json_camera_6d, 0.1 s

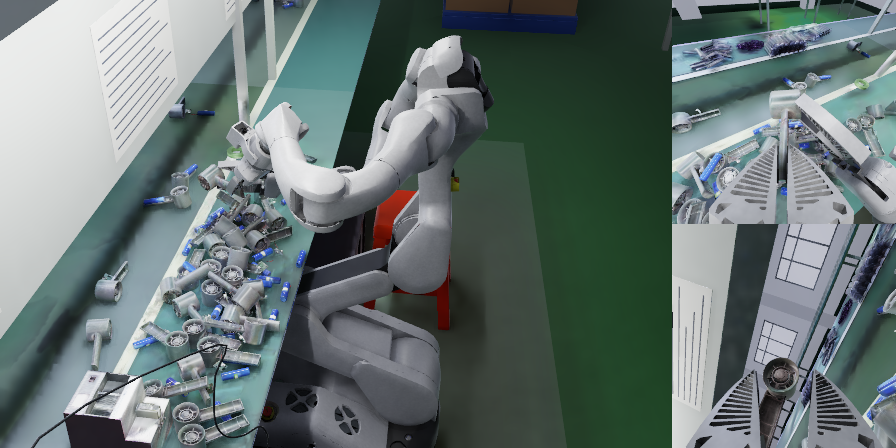R -303 -129 1985, -98 -5 -17, -17 58 80, 77. L -265 -90 1919, -46 40 79, 61 -51 61, 11. Base. Camera 1234, 0 -83 -56
{"right": {"position": [-0.303, -0.129, 1.985], "rotation": [-0.058, -0.815, 0.576, -0.169, 0.577, 0.799], "gripper": 0.077}, "left": {"position": [-0.265, -0.090, 1.919], "rotation": [-0.642, -0.766, 0.010, 0.613, -0.505, 0.608], "gripper": 0.011}, "base": [0.000, 0.000, 0.000]}

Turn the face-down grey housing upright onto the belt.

{"right": {"position": [-0.318, -0.132, 1.977], "rotation": [-0.053, -0.817, 0.575, -0.170, 0.575, 0.801], "gripper": 0.078}, "left": {"position": [-0.264, -0.087, 1.920], "rotation": [-0.645, -0.764, 0.015, 0.612, -0.505, 0.608], "gripper": 0.000}, "base": [0.000, 0.000, 0.000]}
